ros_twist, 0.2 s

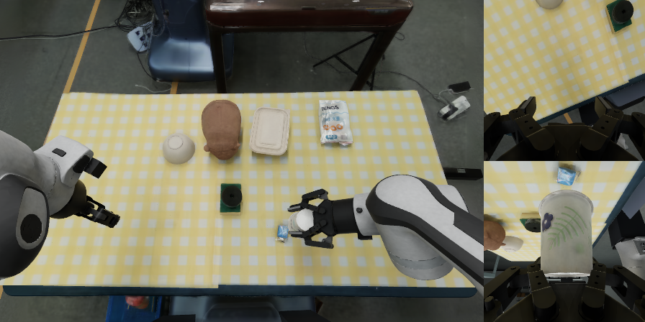R 346 -170 201, 5 79 -61, -100 6 -1, 50. L 365 269 310, 1 0 -100, -46 -89 -1, 85. Camera 234 -42 864, 39 0 -92, -3 -100 -1

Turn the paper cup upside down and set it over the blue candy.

right_twist: {linear: {x: 0.010, y: 0.057, z: -0.089}, angular: {x: 0.01, y: -0.01, z: -0.01}}
right_gripper: {position: 0.050}
left_twist: {linear: {x: 0.000, y: 0.000, z: 0.000}, angular: {x: 0.00, y: 0.00, z: 0.00}}
left_gripper: {position: 0.085}
